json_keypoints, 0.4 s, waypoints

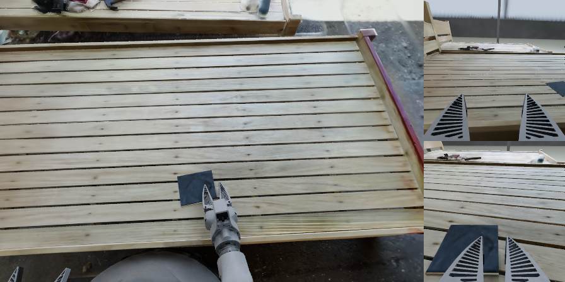R 578 -222 40, 76 15 -63, 19 -98 -1, 45. L 341 244 161, 93 -3 -36, -3 -100 2, 119. Camera 477 -211 790, 36 -1 -93, -1 -100 1
{"right": {"points": [487.2, -240.0, 115.7, 572.1, -189.7, 40.2, 584.7, -253.3, 39.8]}, "left": {"points": [229.6, 247.5, 204.1, 339.6, 174.2, 162.6, 343.3, 312.8, 159.2]}}

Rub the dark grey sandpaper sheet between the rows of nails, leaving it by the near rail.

{"right": {"points": [499.4, -238.7, 93.1, 585.4, -189.2, 17.9, 597.5, -254.3, 18.1]}}
